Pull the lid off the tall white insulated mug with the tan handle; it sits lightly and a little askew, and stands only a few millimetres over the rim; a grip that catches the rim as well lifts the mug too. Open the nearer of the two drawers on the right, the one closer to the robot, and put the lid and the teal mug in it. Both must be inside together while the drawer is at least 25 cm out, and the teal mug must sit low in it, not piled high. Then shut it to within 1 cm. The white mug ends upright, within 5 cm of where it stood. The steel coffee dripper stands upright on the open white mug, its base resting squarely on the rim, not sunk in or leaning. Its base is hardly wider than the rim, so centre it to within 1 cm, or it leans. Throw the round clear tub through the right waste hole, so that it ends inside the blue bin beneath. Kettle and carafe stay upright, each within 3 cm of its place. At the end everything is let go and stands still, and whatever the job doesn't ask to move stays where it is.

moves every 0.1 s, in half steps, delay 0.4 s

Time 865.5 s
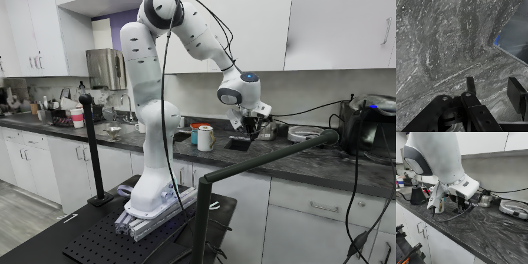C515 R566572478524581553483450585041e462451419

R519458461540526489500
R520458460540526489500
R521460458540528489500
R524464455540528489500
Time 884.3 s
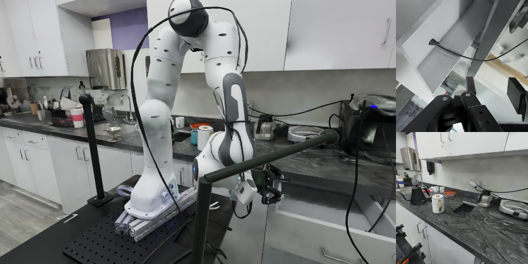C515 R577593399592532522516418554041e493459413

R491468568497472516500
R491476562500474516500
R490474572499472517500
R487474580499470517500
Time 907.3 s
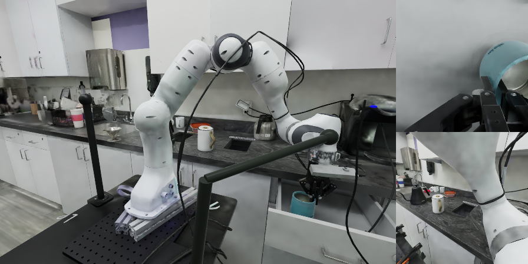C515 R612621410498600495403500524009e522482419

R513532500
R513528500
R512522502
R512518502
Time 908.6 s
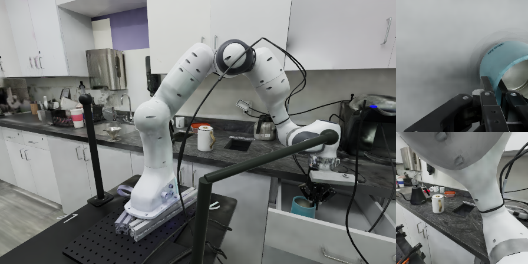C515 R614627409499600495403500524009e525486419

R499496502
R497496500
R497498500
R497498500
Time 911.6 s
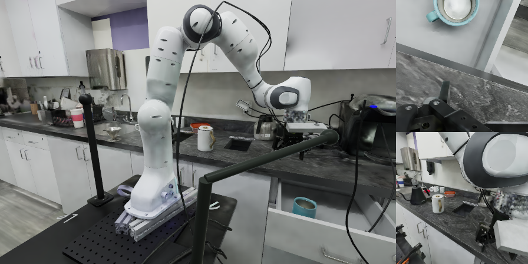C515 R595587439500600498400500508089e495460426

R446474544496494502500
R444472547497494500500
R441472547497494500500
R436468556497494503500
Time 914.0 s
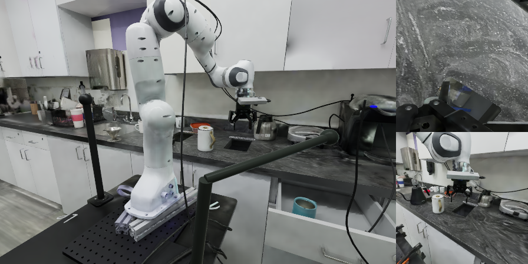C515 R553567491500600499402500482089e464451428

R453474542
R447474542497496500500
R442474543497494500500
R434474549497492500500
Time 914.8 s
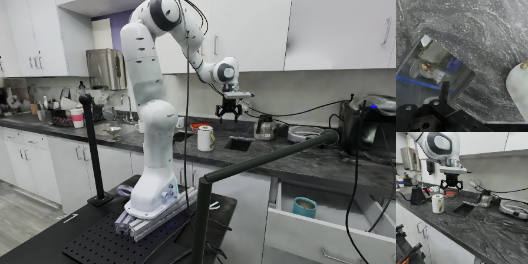C515 R537561506500600500403500474089e457451428

R437486523
R435488517497496500500
R436492509497496500500
R435494507497496500500
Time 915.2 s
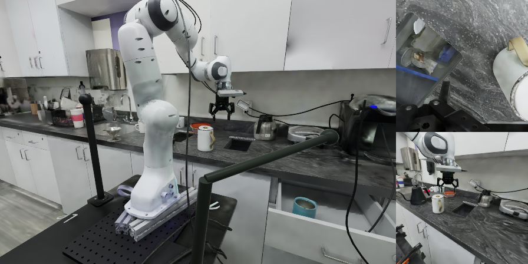C515 R528559513500600501405500470089e454451427

R439496505
R450496501497498497500
R460496498
R467496496
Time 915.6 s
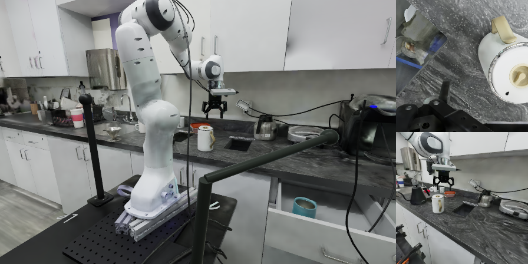C515 R518558517499600501406499466089e451451426

R473496496497500497500
R475498495e490500487
R477498494e492500488
R478498495497500497500
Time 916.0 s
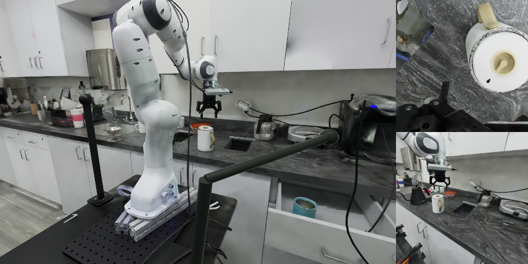C515 R512558519499600501407500464089e449451424

R482496493
R489496491
R495496491
R500496490
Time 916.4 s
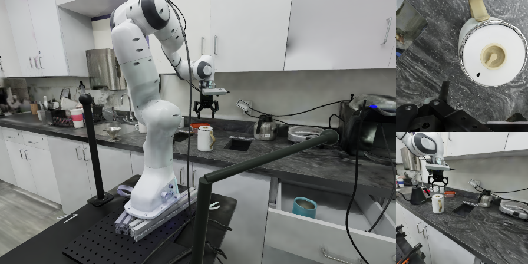C515 R508558519499600501407499463089e447451423

R500498490
R502498491
R502498491
R502498491
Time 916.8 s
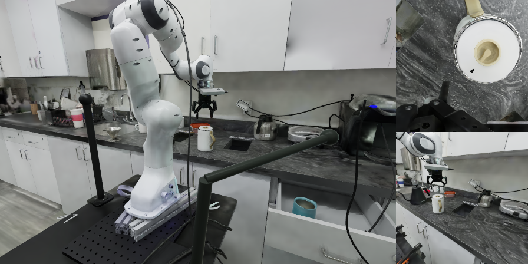C515 R506558520499600501407500462089e447451423

R502498494
R504498495
R504500498
R504500498
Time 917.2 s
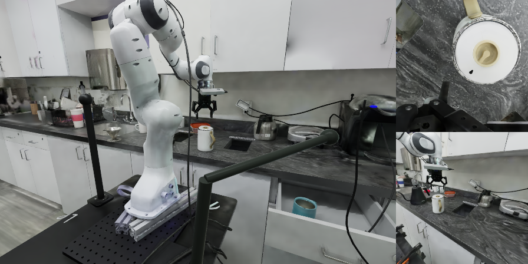C515 R506558519500600501407500464089e446451422

hold
hold
hold
hold
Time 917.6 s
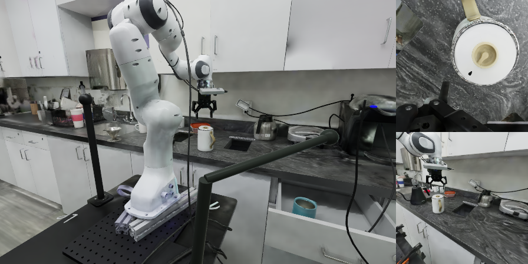C515 R506557518500600500407500464089e446451422

hold
R499518502499498502500
R499536502
R499536502502496501500
R499544507
R503544513
R501542514
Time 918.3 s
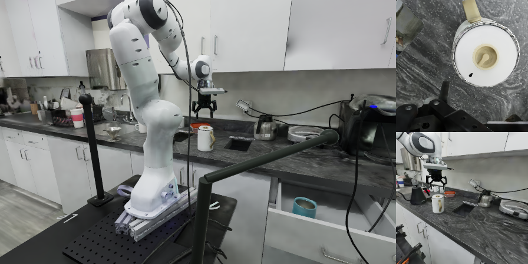C515 R506558518500600499407500464089e446451422

R503538515
R503532515
R503530515
R503530515
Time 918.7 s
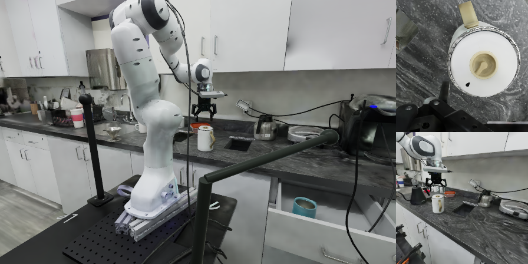C515 R506563517499600499407499464089e448451423

R503530515
R503530515
R501524514
R501518514
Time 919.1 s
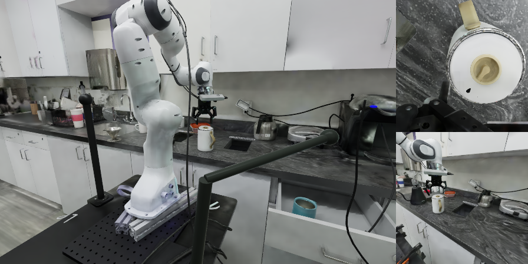C515 R506566517499600499407499464089e449451424

R501512514
R503510515
R503508515
R501508511
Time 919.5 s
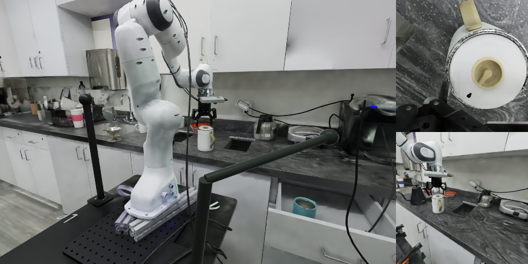C515 R506569517499600499407499463089e450451425

R502506507
R503504503
hold
hold
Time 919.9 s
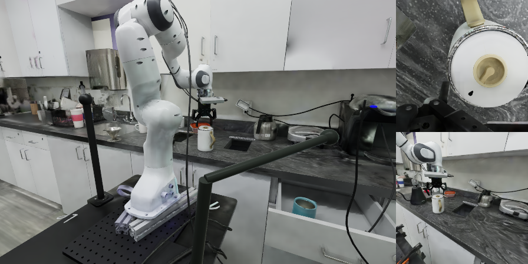C515 R506570518500600500407500463089e451451426

hold
hold
hold
hold
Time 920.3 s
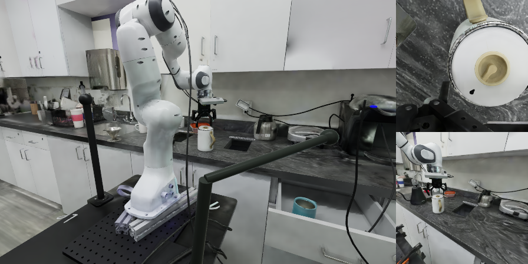C515 R506570519500600500407500462089e451451426

hold
hold
hold
hold
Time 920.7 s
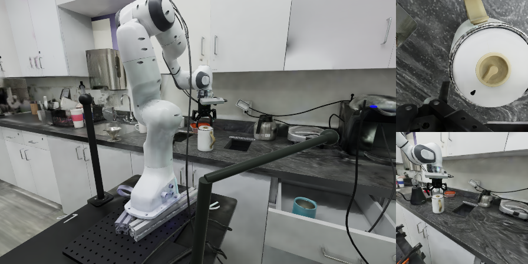C515 R506570518500600501408500462089e451451426

R500498500500500500472
R500498500500500500472
R500498500500500500475
R498498499499500502483
R498498499499500502483
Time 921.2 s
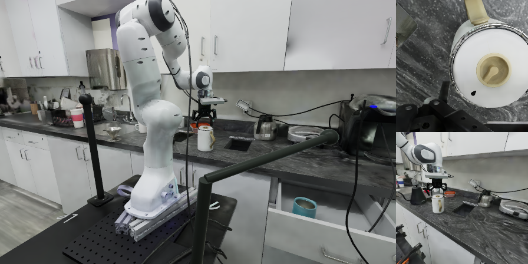C515 R506570518500600500408500462086e451451426

R498498499499500502483
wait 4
R498490499
R498484499
R500474500
R499464502
R499446502
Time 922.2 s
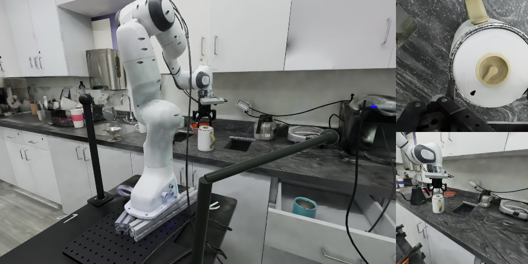C515 R506570518500600500408500462078e451451426

R498434499
R498446499
R498466499
R497484497
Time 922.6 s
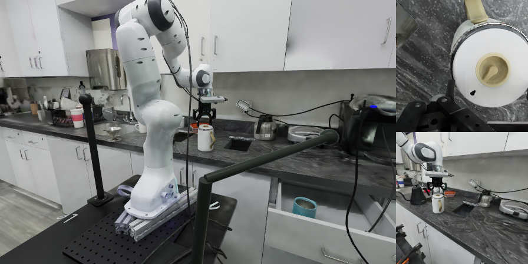C515 R506567519499600499408499462078e450451426

R497494497
hold
hold
hold
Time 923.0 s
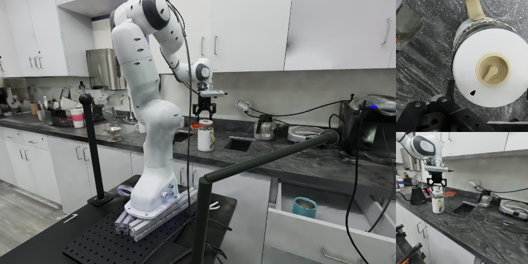C515 R506560519501600499408500461078e448451424

R496498502
R495498503
R495498503
R495498503
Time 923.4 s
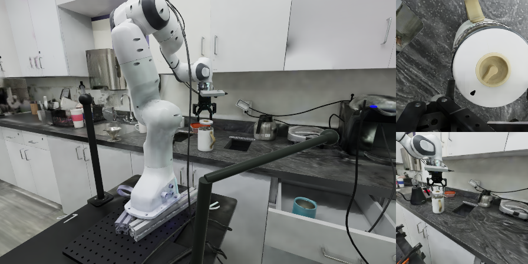C515 R507560518500600499408500462078e447451423

R496500502
hold
hold
hold
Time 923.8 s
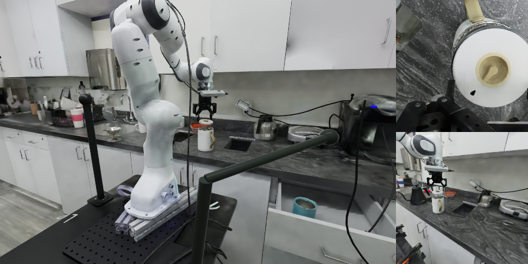C515 R506560518499600500408499462078e447451423

hold
R527502489498506499490
R555502480498510499490
R579506469498516499490
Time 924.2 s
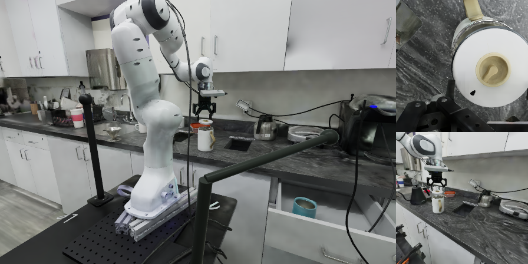C515 R506560519499600500408499462078e448451423

R596510462497518497490
R603514460496518499490
R582514472494512498490
R582520469494512498490
R582524463494512498490
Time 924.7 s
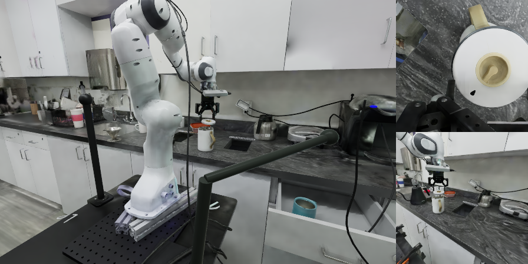C515 R513559515498600501405499469078e449451423

R589526451494516495490
R576524461494512495490
R572528456495512493490
R570534452497512495490
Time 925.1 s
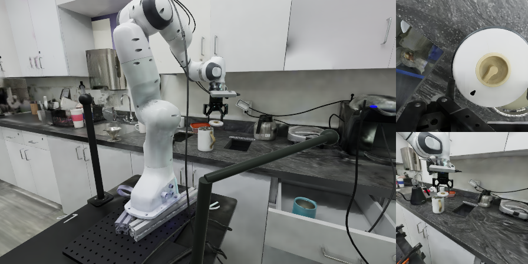C515 R523561509497600500403497476078e452451424

R575540440497516495490
R563536448497512495490
R558542442495512493490
R556546435495512493490
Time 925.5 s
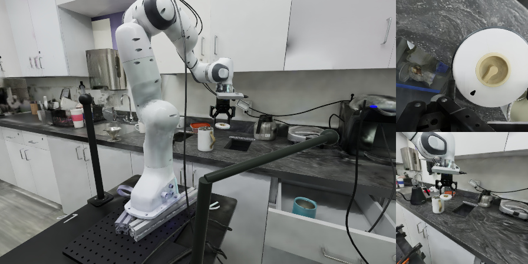C515 R532563502496600499401496484078e455451425

R556550425495514493490
R549544437495510493490
R550544435495510493490
R553544432496510492490
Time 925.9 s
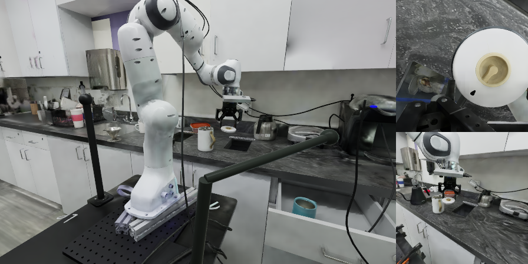C515 R539567494495600499400495492078e457451426

R559548424496512492490
R550540435495508493490
R553540435495508493490
R557540433495510493490
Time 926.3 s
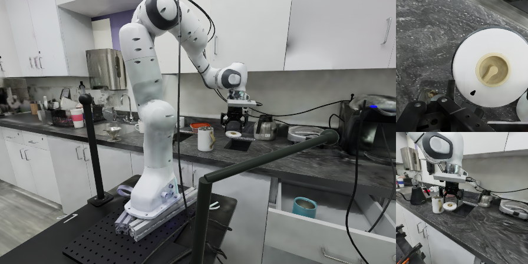C515 R544571484495600498400495500078e460451426

R563544425495512493490
R553538438495508493490
R556538435494508495490
R560538436494510495490
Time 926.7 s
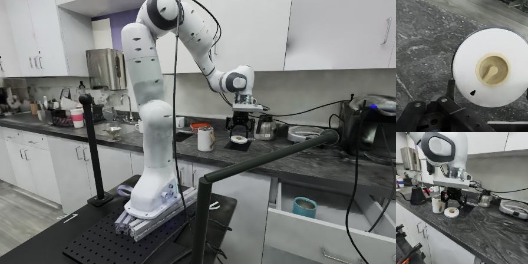C515 R550575475495600498400496507078e463451426

R569538428494514495490
R562532442495510496490
R566532441495512496490
R572532440494512495490
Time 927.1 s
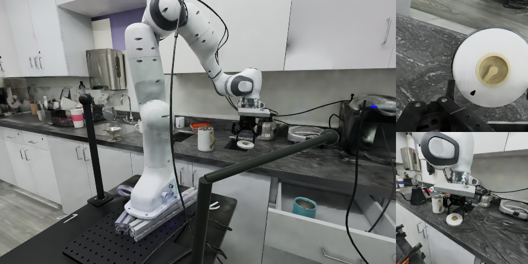C515 R556579466495600498401496514078e467451426

R580534431494514495490
R570532443494510495490
R571532442493512496490
R575532440493512496490
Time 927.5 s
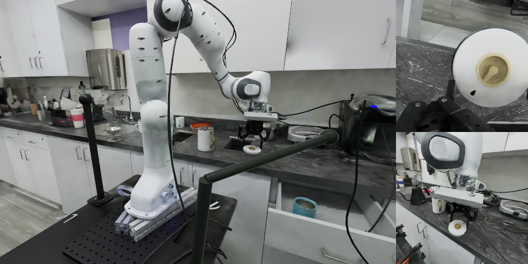C515 R563582457495600498403496522078e472452426

R583532433493514496490
R571530444495512496490
R574532441494512498490
R575532440494512498490
